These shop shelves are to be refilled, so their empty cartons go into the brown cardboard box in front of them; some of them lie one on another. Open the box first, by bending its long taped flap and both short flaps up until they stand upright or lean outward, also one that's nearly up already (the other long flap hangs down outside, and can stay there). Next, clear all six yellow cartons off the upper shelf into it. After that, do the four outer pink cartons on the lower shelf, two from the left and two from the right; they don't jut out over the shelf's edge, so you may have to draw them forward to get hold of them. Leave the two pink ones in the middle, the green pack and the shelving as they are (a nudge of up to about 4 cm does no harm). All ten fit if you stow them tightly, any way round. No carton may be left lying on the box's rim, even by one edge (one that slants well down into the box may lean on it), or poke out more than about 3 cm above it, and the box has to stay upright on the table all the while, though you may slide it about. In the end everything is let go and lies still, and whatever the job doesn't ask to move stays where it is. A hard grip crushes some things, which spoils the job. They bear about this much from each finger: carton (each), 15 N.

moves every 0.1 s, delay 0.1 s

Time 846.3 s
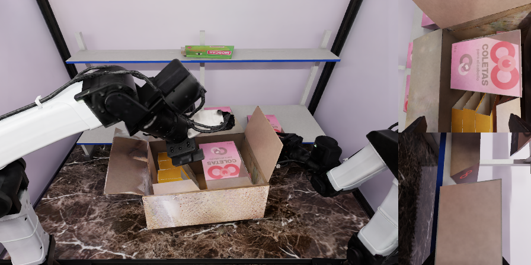C541 R567632393445509583494400507046 L503588343542576550517547414080

R500496499 L463494511505501508500
R500492498 L463495510505501509500
R500489496 L458498513505501510500
R500494497 L465501510504501510500
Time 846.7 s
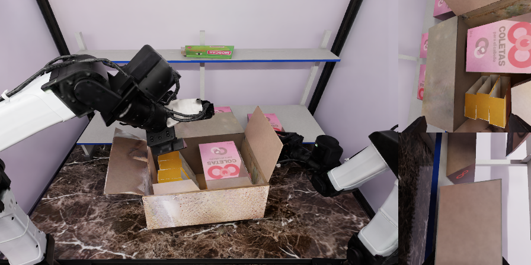C541 R567629393445507583494400505046 L493583347540574554518552416080

R500498497496500499500 L464498510505501509506
R500502497495500499500 L464498509505501509506
R499500496495500499500 L458499512505501510500
R499501497496500499500 L467500510504501509500
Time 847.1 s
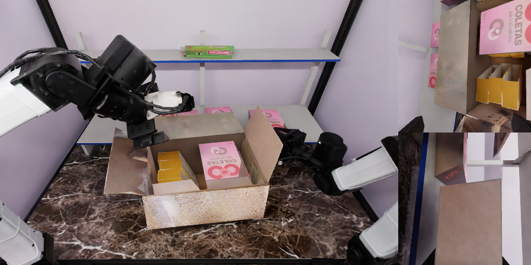C541 R567625392445506583495400503046 L482579351537572558519556419085

R501490499495500499500 L466499509504502509500
R505480502494500500500 L466500509504502510500
R507467505495500500500 L460501511504501511500
R505469507496499501500 L469502507502502509500
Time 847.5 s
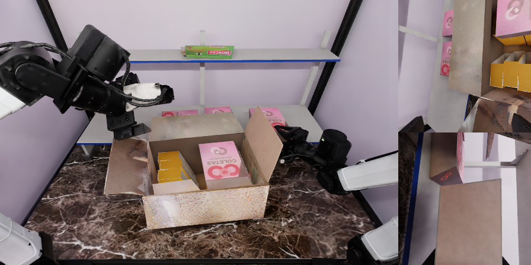C541 R567622390445507583494400505046 L472576354534570563519560423085

R506472508495499500500 L470501506502503509500
R506478505491499500500 L469502506502503509500
R506472505491498500500 L463502509503502510500
R505473504493498501500 L472504506502503509500
